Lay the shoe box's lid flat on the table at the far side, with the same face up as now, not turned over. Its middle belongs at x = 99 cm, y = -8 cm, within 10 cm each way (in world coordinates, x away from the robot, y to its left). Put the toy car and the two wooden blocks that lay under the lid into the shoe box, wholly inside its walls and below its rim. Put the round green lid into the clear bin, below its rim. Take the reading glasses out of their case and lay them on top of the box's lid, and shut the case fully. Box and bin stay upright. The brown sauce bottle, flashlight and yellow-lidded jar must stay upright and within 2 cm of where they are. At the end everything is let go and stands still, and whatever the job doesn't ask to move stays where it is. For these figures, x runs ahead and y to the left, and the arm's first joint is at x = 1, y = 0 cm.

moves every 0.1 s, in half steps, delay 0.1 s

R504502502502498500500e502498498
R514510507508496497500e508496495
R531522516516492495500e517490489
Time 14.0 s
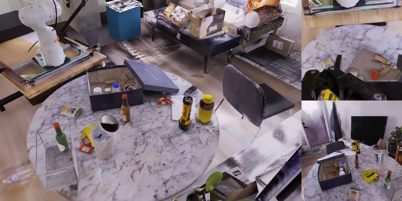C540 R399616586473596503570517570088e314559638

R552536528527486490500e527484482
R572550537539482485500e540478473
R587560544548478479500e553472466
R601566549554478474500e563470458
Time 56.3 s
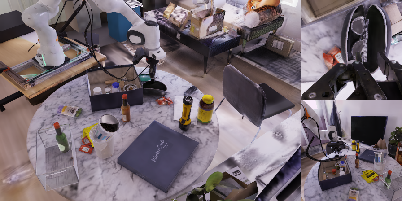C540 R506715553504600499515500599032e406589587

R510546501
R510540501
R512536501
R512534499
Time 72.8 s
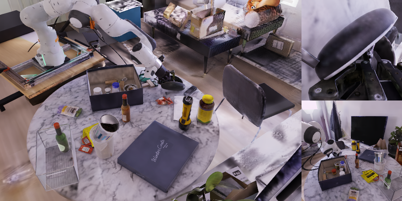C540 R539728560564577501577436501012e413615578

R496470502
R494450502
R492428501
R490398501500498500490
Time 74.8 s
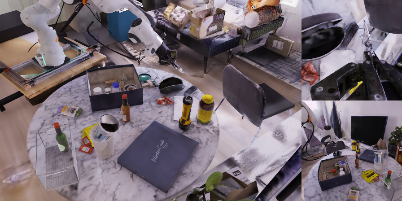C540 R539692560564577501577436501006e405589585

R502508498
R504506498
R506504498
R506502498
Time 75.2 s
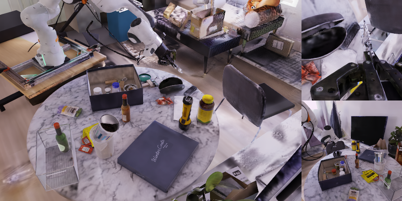C540 R539692560564577501577436501006e404588585

R506502498
R506502498
R506502498
R506502498
R498502470500506498495
R488502441500512498495
R488500437500512496495
R483498423498516496495
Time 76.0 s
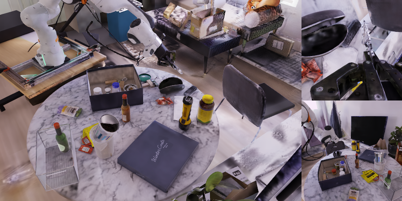C540 R537693555563577500577437499006e404588584

R480498416498518496495
R476496410498518496495
R483498431498514496495
R481498427498516496495
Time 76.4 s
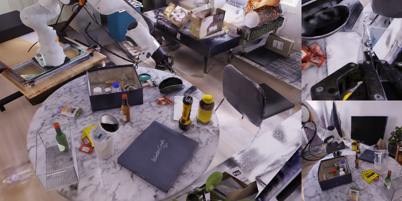C540 R534693543564577495577436493006e403588580

R479498422498518496495
R476498412498520496495
R483498431498516496495
R483496425498516496495
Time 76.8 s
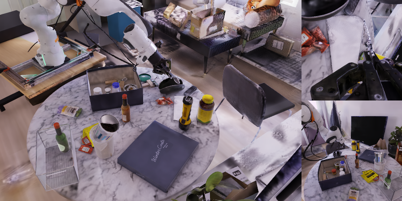C540 R530693532563577490576436488006e402588578

R483496421498518496495
R480496408498520494495
R485498427498518494495
R485498425498518494495
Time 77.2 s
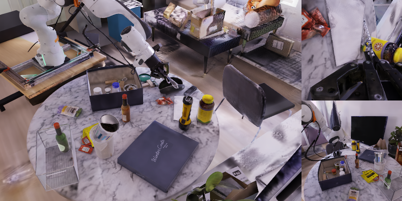C540 R526693521563576485574435483006e401589575

R484498419500518496495
R480498408500520496495
R487498427500518496495
R485500427500518496495
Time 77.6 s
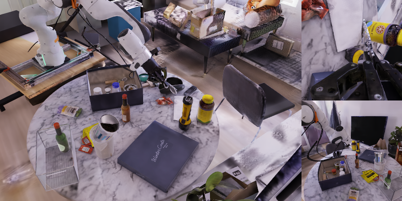C540 R522693510562576480573435479006e400590573

R485500423502518496495
R480500412502520494495
R487500429502516494495
R483500425502516496495
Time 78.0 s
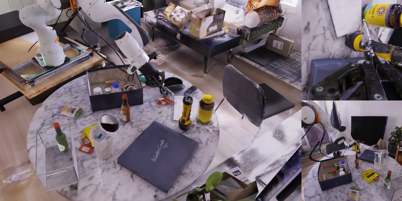C540 R519692499561575475571434475006e400592571

R483500421502516496495
R480500412504518496495
R487502431504514496495
R485502427504516496495
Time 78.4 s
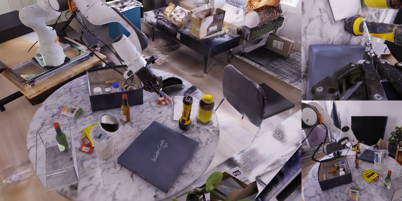C540 R515692488560575471569434470006e399594568

R485502421504516496495
R482502411502518494495
R487502429502514496495
R485504425502516496495
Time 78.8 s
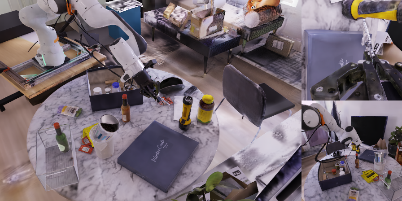C540 R511692476558574467566433466006e399597566

R483504421504516496495
R482502411504518494495
R489502429502514494495
R489524431502514496495
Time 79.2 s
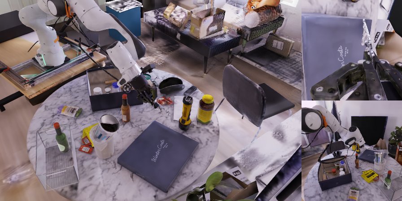C540 R508692466557574463564433462006e399602563

R489546433502514496495
R492550441502512496495
R497570458502510496495
R502582472502508496495
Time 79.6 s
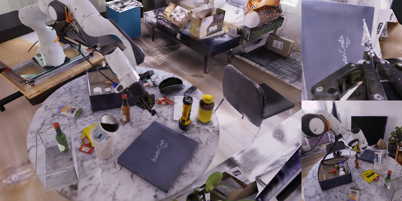C540 R505698459555574461562433460006e400608560

R507564482502506496495
R509558485500506494495
R509552485501506492495
R507550486500506494495
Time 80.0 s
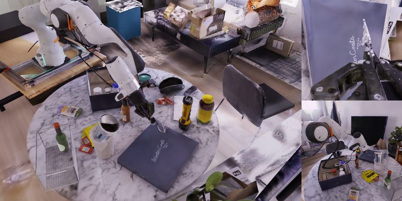C540 R505709458554575462563434459006e401616559

R505550486500506496495
R501544486502506500514
R499538488504506502507
R499534490508504507514
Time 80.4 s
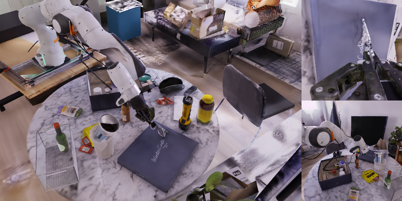C540 R505716458553576463563435457017e402622558

R499534492509504511500
R500532494511504513509
R500532494509504513505
R500530494507504513505
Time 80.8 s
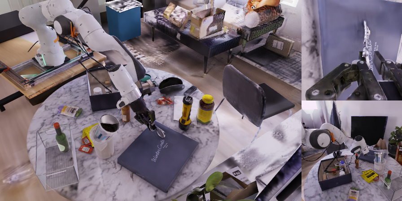C540 R505720458549581468567441454026e403626559

R499524492503504510500
R499524492503504510500
R497526492505506510500
R497526492505506510500
